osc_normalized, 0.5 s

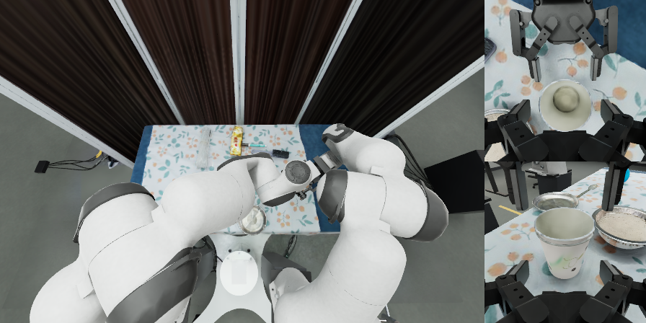R 434 -283 48, -50 73 -47, 82 57 0, 85. L 411 -248 109, 15 -23 -96, -84 -55 0, 85. Camera 192 -28 881, 38 2 -92, 6 -100 0

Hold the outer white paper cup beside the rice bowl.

[-0.065, 0.102, -0.034, 0.000, 0.000, 0.000, -1.00, 0.001, -0.002, -0.039, 0.004, 0.000, -0.008, -1.00]
